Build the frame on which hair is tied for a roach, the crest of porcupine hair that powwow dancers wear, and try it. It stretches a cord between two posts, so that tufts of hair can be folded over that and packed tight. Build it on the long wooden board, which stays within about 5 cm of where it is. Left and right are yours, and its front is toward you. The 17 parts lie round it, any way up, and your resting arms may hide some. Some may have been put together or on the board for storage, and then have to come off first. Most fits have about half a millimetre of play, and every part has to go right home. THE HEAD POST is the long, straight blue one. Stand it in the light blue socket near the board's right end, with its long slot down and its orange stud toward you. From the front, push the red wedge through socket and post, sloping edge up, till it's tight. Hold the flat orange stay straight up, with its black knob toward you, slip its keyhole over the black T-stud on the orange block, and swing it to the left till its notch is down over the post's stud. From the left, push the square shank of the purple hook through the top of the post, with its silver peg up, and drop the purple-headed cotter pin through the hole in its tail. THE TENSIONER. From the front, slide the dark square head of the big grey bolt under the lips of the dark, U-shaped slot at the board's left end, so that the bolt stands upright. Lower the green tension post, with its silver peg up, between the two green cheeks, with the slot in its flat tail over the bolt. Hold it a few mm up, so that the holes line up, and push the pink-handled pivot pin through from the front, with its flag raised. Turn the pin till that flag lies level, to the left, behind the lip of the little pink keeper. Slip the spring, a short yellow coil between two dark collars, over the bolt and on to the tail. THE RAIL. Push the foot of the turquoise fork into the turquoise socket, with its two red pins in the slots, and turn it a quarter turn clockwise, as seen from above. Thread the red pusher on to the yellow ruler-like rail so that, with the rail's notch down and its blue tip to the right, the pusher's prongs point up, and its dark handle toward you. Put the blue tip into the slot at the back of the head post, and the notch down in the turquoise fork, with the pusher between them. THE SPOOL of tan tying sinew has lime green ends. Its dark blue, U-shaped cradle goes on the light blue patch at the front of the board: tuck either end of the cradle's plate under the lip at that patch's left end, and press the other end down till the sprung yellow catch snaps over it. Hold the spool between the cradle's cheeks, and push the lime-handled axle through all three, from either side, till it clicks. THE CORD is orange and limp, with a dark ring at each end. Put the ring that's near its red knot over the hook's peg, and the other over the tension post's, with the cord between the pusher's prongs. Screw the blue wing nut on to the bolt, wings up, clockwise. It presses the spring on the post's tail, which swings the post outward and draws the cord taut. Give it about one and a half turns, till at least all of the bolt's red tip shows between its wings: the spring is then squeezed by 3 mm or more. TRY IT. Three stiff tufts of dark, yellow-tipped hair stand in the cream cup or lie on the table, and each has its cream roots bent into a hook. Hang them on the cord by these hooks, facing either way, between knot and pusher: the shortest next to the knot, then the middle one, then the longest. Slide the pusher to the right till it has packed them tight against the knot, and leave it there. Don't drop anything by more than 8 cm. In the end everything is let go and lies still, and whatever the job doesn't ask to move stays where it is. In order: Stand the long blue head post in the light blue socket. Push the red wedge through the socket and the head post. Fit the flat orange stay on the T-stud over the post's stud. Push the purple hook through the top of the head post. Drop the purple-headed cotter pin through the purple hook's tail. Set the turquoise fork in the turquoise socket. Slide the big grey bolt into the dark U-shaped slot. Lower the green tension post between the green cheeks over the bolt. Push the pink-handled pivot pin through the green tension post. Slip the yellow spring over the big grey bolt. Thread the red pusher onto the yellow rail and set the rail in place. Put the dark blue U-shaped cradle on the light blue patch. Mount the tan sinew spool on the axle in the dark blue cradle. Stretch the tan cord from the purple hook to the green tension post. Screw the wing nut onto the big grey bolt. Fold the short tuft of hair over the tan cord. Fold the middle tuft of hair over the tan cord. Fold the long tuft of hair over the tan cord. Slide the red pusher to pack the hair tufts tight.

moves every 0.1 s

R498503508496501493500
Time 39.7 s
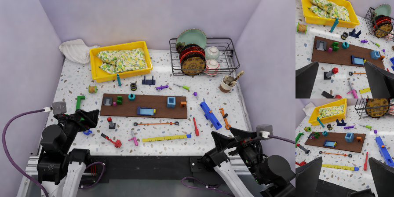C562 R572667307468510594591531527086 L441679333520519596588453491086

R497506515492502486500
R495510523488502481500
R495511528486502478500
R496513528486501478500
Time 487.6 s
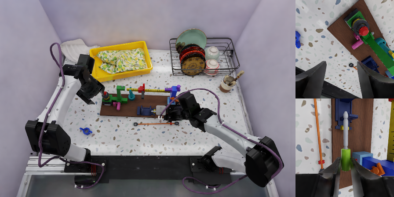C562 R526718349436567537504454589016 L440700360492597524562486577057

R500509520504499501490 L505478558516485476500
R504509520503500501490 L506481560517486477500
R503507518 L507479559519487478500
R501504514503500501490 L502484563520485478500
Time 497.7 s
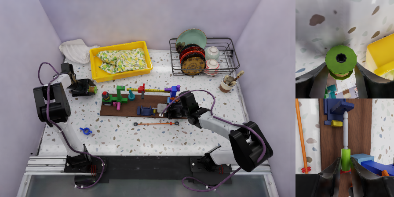C562 R528728357434564540505451587016 L423737395520592533500466594046

L500499502501500500508
L500499501501500500507
hold
hold
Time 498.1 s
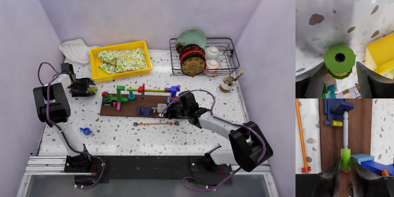C562 R528728357434564540505451587016 L423737395520592534500466594054

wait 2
L499494493498500500500
L499488485496501499500
L495474485497500500500
L493464486500500500500
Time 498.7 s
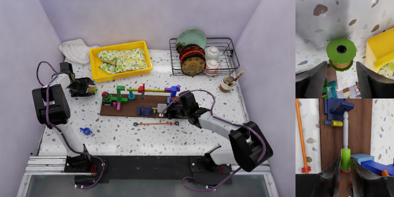C562 R528728357434564540505451587016 L424734393520592533500466594054

L492471491
L492481496
L496492499
L498498500
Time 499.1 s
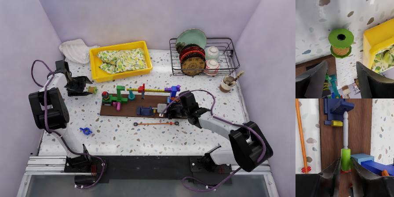C562 R528728357434564540505451587016 L422727391519592534499465594054

L498499501
L498498502
L497499503
L498500502
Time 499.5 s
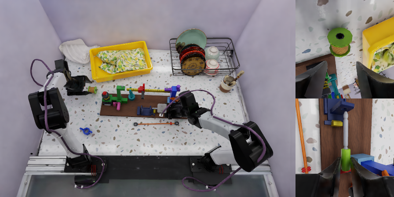C562 R528728357434564540505451587016 L421726391519592535500465594054

L499503500
L501505499
L502505499
L502505500
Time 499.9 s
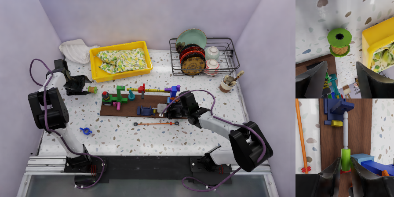C562 R528728357434564540505451587016 L421726391519592534501465594054

L502504500
L501502500
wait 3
L500507503500502500500
L499514506499504500500
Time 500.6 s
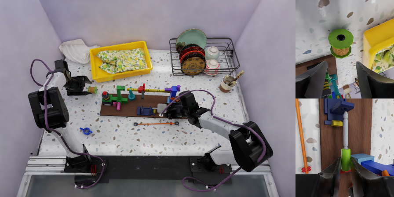C562 R528728357434564540505451587016 L421727391520592533500466594054

L499514506499504500500
L499514508500503501500
L499510508
L499505509503502501500
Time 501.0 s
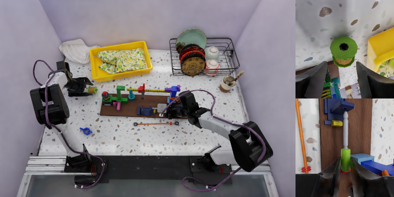C562 R528728357434564540505451587016 L421732392522593530503469595054

L500506509502502501500
L501507508
L502507508
L502504507
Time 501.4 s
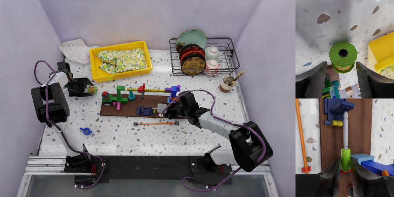C562 R528728357434564540505451587016 L421735393522593530503469595054

L503504506
L503506504
L504507504
L504507502
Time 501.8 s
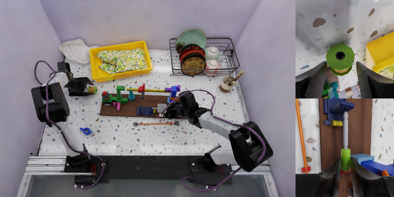C562 R528728357434564540505451587016 L421735394521593531503467594054

L504507500
L505506499
L505506498
L505506497
L505506497
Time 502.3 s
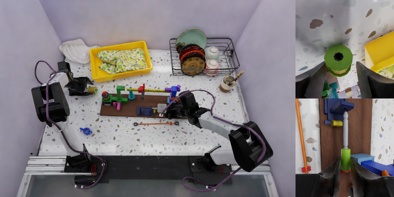C562 R528728357434564540505451587016 L421735395521592532504466594054

L505506497
L503506496
L501505496
L500504497
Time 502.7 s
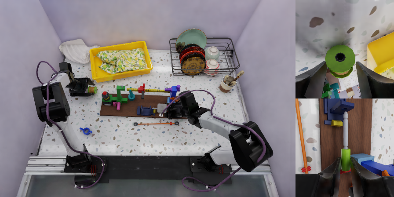C562 R528728357434564540505451587016 L422736394522592532505467594054

L499502499
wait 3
L497500501499498502500
L496500501499497505500
L497500501500496507500
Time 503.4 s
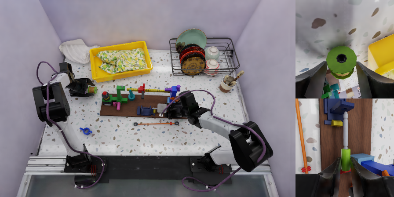C562 R528728357434564540505451587016 L422737394521593531504467594054

L498499501500496507500
L500497500501497507500
L500492501502498506500
L499490501502499505500
